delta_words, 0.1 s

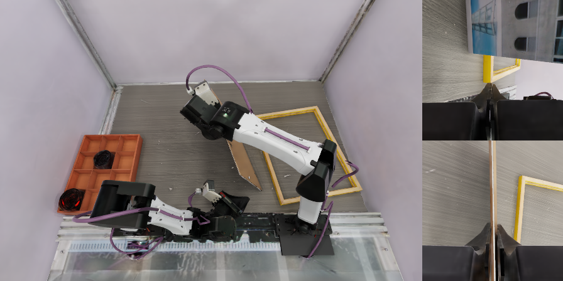R 17 601 431, 5 60 80, 88 -40 24, 6. L 103 770 196, 56 32 76, 39 -91 10, 0. Camera 859, -2 87 50, 100 2 0

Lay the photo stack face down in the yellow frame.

R right 5 up 14 away 2 tipleft 1 close 6 L right 0
